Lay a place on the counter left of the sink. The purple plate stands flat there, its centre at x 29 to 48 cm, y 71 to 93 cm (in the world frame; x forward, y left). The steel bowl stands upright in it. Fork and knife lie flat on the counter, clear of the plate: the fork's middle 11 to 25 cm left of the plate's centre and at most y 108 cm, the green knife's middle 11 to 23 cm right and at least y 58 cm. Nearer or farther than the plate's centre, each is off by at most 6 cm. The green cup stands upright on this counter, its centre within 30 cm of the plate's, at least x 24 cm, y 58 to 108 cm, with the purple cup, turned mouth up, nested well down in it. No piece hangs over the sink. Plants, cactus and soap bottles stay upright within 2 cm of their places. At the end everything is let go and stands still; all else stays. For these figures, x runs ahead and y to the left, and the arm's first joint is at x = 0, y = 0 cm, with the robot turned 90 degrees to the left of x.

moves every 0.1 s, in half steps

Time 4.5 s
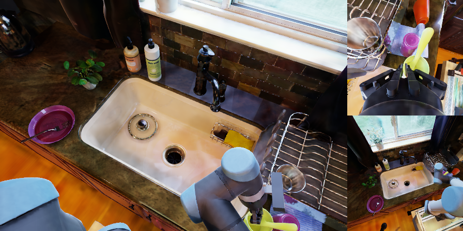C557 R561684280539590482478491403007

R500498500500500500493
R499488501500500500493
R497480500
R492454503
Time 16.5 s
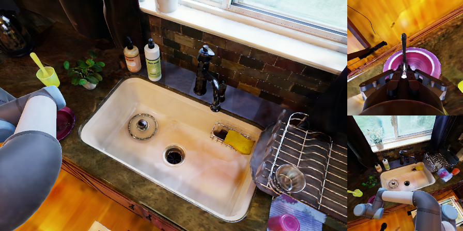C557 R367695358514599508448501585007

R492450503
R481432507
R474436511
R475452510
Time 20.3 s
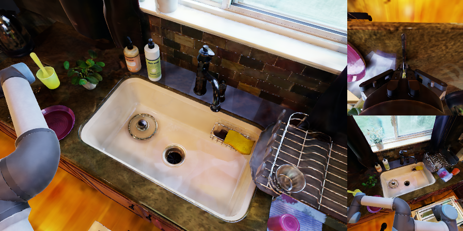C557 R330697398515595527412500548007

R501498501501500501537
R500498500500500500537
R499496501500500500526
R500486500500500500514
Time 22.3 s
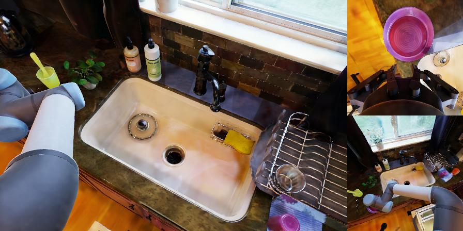C557 R385682347502600500575499566045

R532500470500530506500
R512500489500512503500
R507500495
hold
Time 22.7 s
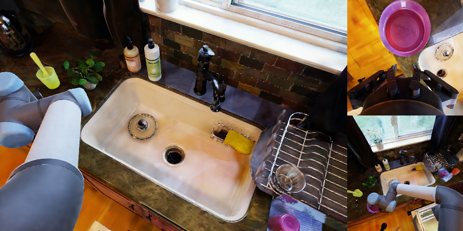C557 R387682344500600500581500559045

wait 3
R503512500
R501522501
R503548503500498500500
R504566504500496500500
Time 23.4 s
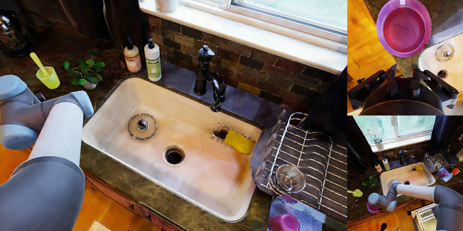C557 R388686345500600500580500559045

R500572508
R495560514499496499500
R487536521
R481518524
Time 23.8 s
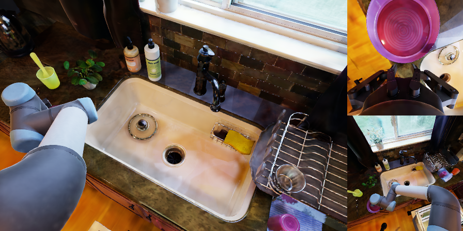C557 R387695347500600500579500561045

R472504534
R464504543
R460504550
R460504550
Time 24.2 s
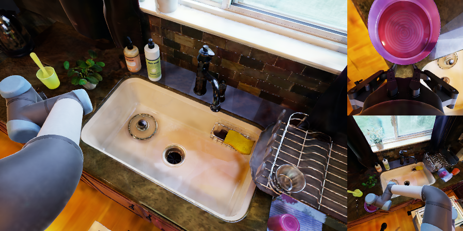C557 R381695355500600500579500561045

R460504550
R459504549
R468504538
R476504527
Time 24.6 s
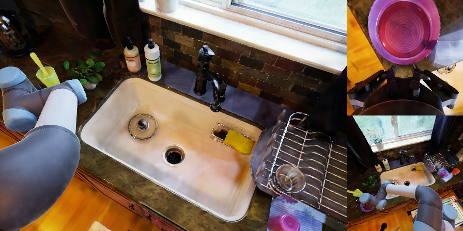C557 R375695363500600500579500561045

R488504513
R493504505
R500492497
R503478494
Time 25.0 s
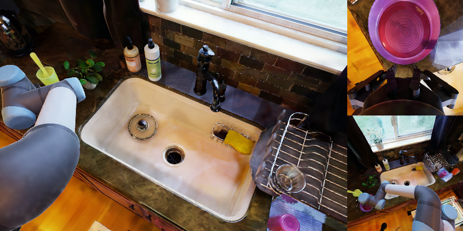C557 R374694364500600500579500561045

R500444503503500503500
R498420514509500505500
R481414566519500515500
R466428607528500520500
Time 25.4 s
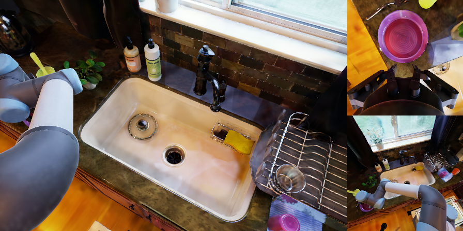C557 R372682370495600507579500561045

R454438641535500526500
R453444638535500526500
R454446641534500528500
R454448641533500527500
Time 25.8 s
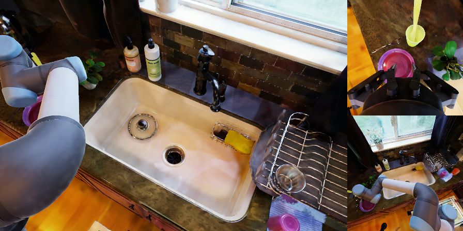C557 R364671395478593528579500561045

R454448641534502525500
R455450637534502525500
R459458617529500521500
R467466599525500520500
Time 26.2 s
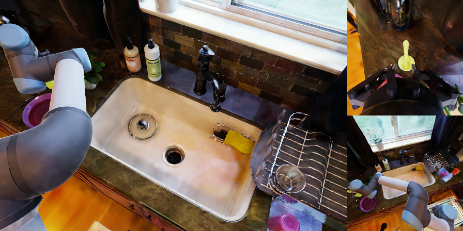C557 R356661418465582546580500560045

R478480566516500512500
R487488545510500509500
R494498519
R496502510
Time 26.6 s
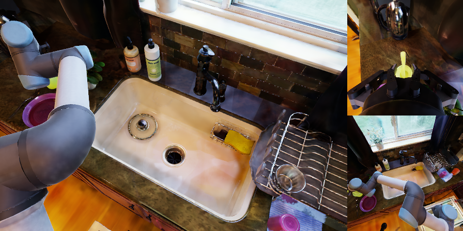C557 R354658426461577551580500560045

R499506501
R499506501
R499506501
R499504501
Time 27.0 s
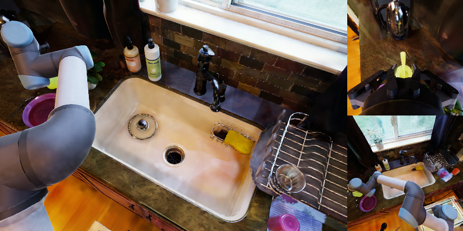C557 R354658426461577551580500560045

R500504500
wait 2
R495510506
R489518509
R478534521500496500500
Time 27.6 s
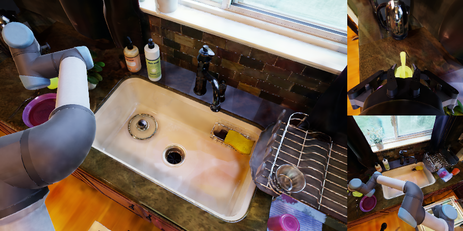C557 R353661427461577551580500561045

R472542526500494500500
R470544530500494500500
R473540527
R478534521
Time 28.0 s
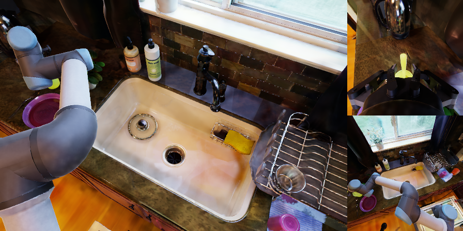C557 R348668432460577550578500563045

R481530518
R486524512
R486520512
R492510506
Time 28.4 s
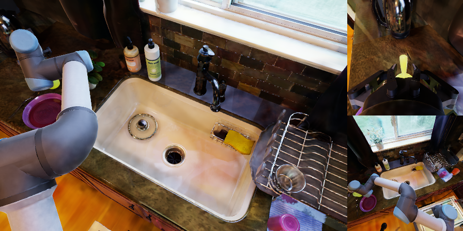C557 R346672435459577550578500563045

R494504503
hold
hold
R499500499500498500460
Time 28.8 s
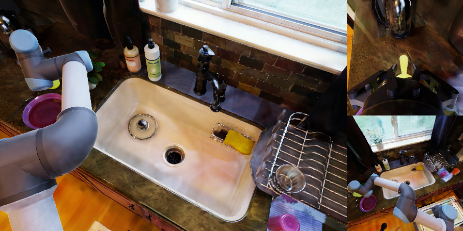C557 R346673435459577550578500563045

R500498500500498500460
R500498500500498500460
R500498500500500500471
R501500499500500500481
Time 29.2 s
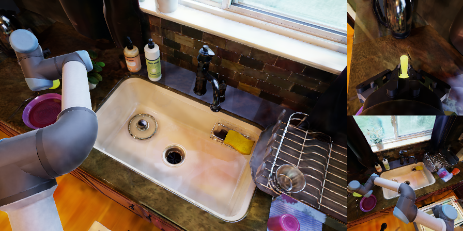C557 R346673435459577549577500563019

R503500500500500500481
R500490503500500500481
R497482506
R492458509
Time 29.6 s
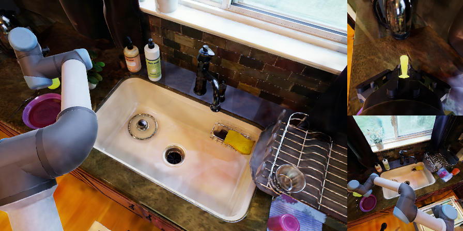C557 R345670435459577550577500563019

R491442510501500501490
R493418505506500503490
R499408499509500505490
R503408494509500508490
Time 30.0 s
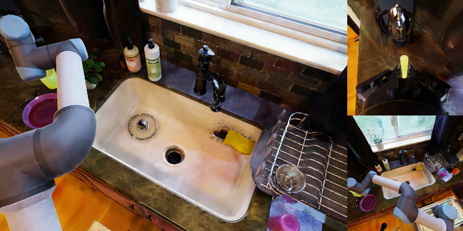C557 R345657436458574552577500563019

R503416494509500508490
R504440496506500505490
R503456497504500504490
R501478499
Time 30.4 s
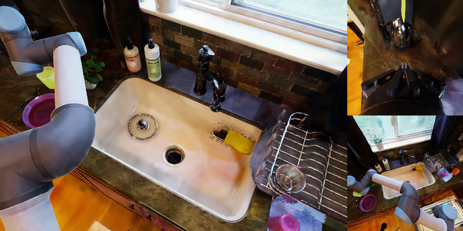C557 R345648436455571554577500563001

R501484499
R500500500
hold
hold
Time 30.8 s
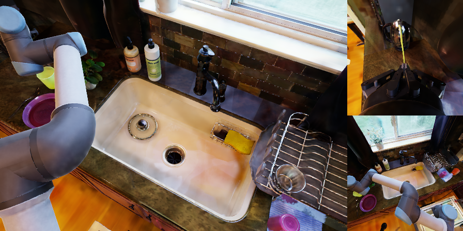C557 R345647436455571555577500563001

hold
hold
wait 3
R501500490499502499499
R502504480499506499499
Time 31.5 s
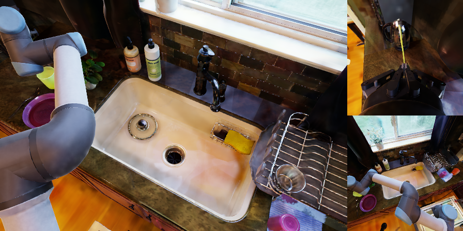C557 R345648435456571555578501563001

R505510459498510496499
R504516445497514494499
R507522423497518492499
R505524413495522490499
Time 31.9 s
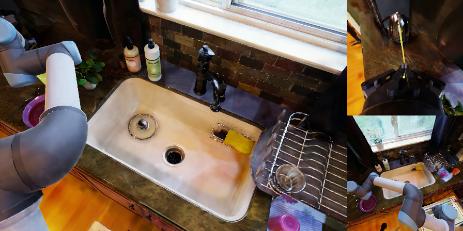C557 R346651424464574557583499555001

R509526403497524489499
R508526402495526490499
R510530402495526490499
R509528403495526490499
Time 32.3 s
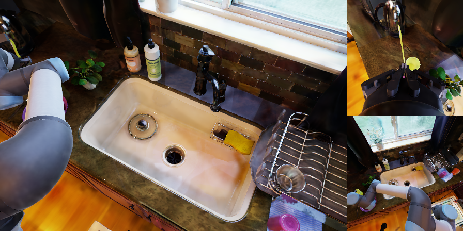C557 R348657407478578559591495541001

R512530403497528489499
R515530403497530489499
R520534403495534488499
R525534404495536488499
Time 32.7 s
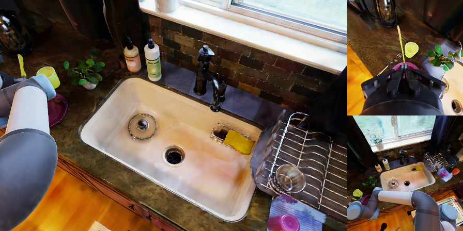C557 R351663389495580560597489523001

R529536405495538485499
R532536408495540485499
R535538410495542485499
R538540410495546485499
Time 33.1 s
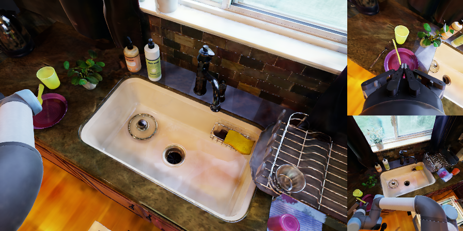C557 R357669373518581555598480498001

R542540411495548482499
R546540413495550482499
R550540418496550480499
R550542421496550480499
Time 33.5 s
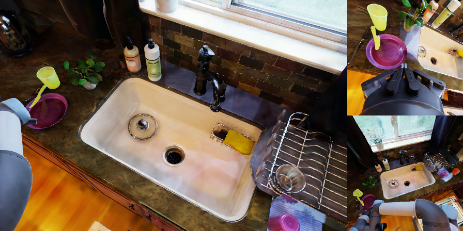C557 R366677357543580543590469469001

R543536431495544482499
R538534440495540485499
R529526453497532489499
R523522462498526490499
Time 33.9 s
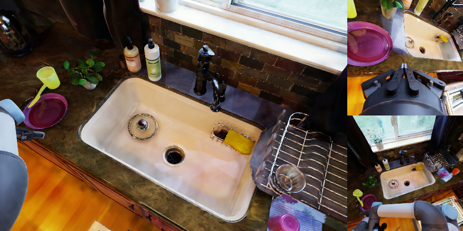C557 R373682346559576528576460449001

R514516475498516493499
R508512483500512494499
R501508493
R499504499
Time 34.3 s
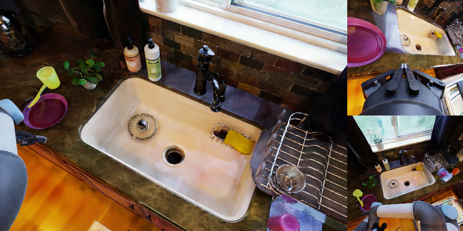C557 R375684343562574524571458444001

R499504501
hold
hold
hold
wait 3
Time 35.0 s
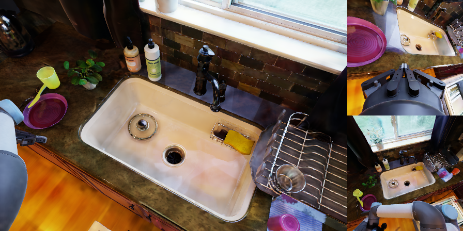C557 R375684344563574524571458444001

R493496510497496503531
R490494520497494506531
R478486548495488512531
R472482567494484516518
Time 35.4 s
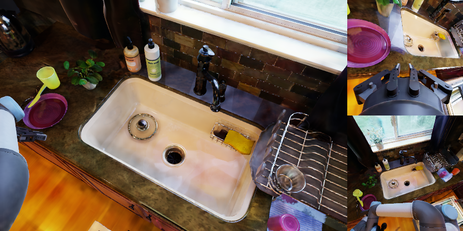C557 R372683349558577525576460449029

R460474598490474523505
R452472613489470528500
R446474629487468529500
R445480630486468530500
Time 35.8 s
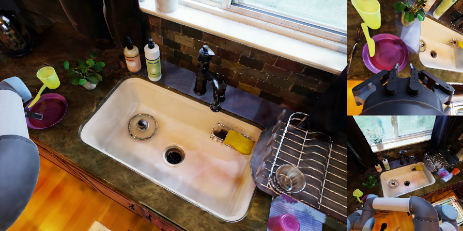C557 R363678369539587528590471467032

R445490633486466530500
R443496632488466532500
R445506630487466529500
R444510628487468529500
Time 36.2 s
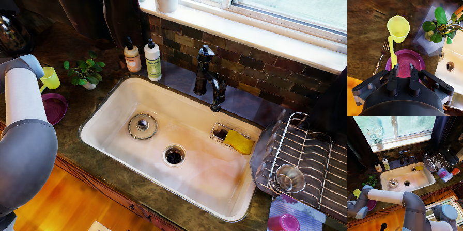C557 R353677393516595527599487489032

R455512607489474525500
R461510588491478522500
R476508556494486513500
R485506540496490510500
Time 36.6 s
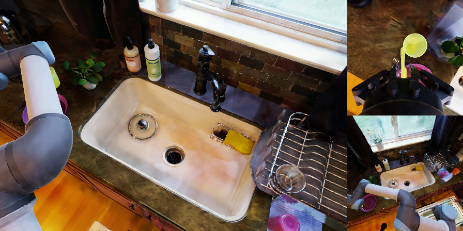C557 R346679407501597523600498502032

R495504517
R500502508
hold
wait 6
R497510500500502494495
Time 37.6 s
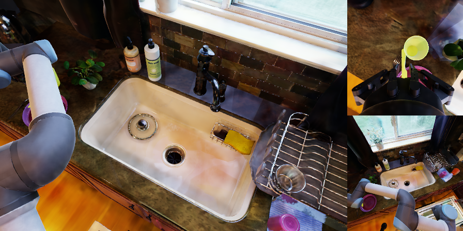C557 R346680409500598522600500503032

R493522499499504489495
R490542499500508479495
R489554498501510474500
R492552500502508480500
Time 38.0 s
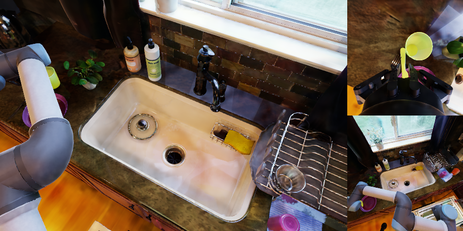C557 R344686409512597522599488499027

R494544500499504489500
R500534503
R499528504
R502526504
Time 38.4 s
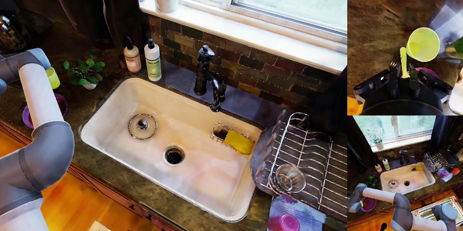C557 R344692410515596522599485498027

R503528506
R504528504
R503524506
R501518501
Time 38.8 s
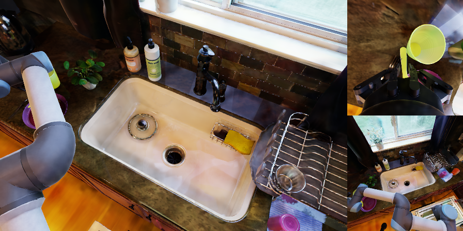C557 R345696410515596522599485498027

R501510501
R500506500
hold
hold
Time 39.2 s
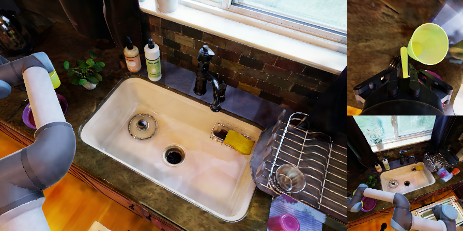C557 R345696411516596522599485498027

hold
hold
hold
hold
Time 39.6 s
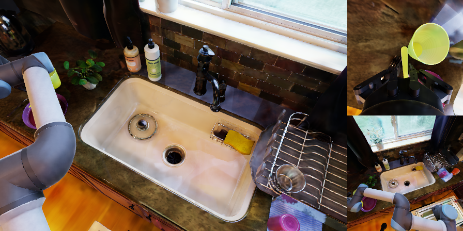C557 R345697411516596522599485498027

hold
hold
hold
hold
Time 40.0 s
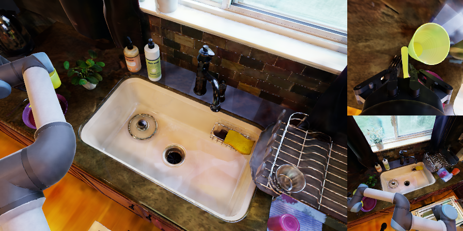C557 R345697411516596522599484498027

hold
hold
hold
hold
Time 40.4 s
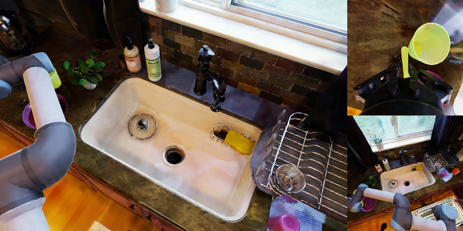C557 R345697411516596522599484498027

hold
R500502500
R501506501
R501504501
R501504501
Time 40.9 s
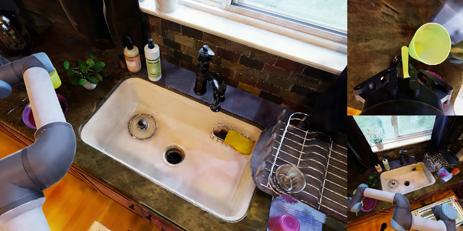C557 R345697411516596522599485498027

hold
hold
hold
hold
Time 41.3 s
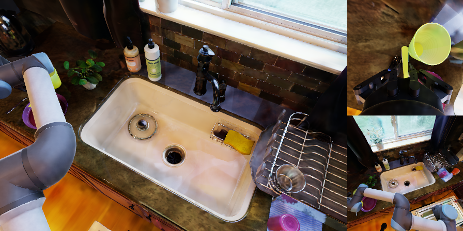C557 R345697411516596522599485498027

R500502500500500500473
R500502500500500500473
R500502500500500500474
R500500500500500500483
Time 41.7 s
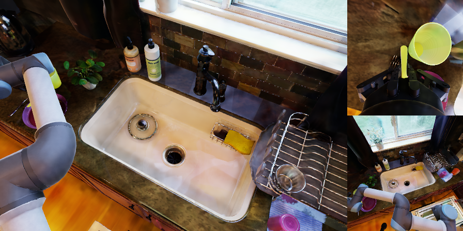C557 R345697411516596522599484498017

R500500500500500500484
R500500500500500500484
R501492499
R504482498
R505466488
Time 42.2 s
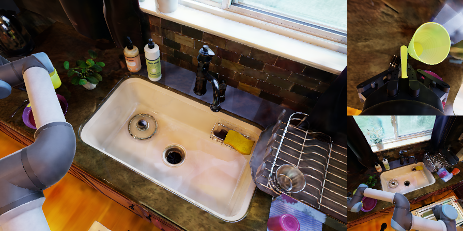C557 R345696410516596521599484498017

R505454483
R501448469
R498450460
R495458463
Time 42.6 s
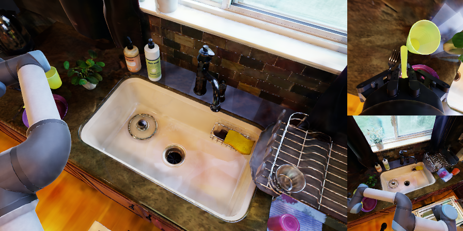C557 R346691405516596521599484498017

R496464475
R497474489
R497478494
R497482500
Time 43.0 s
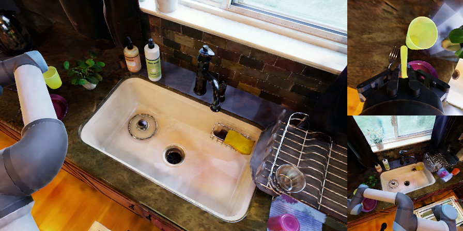C557 R346689402516596521599484498017

R496480502
R496482502
R497482503
R499488501
